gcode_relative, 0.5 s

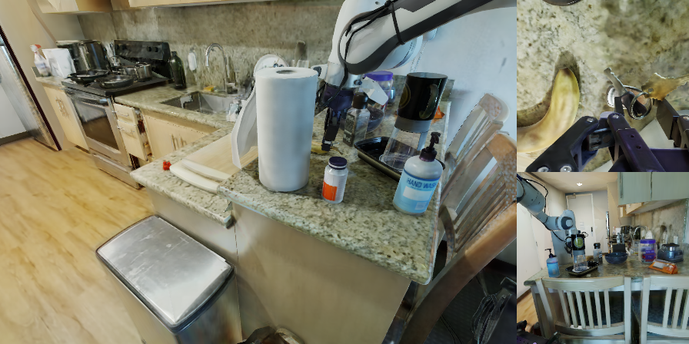R 668 48 73, 9 4 -99, -64 77 -3, 37. Camera 263 586 383, 69 -50 -53, -60 -80 -2

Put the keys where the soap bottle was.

G91 G1 X0.3 Y0.4 Z0.8 A0.0 B0.0 C0.0 S0.0
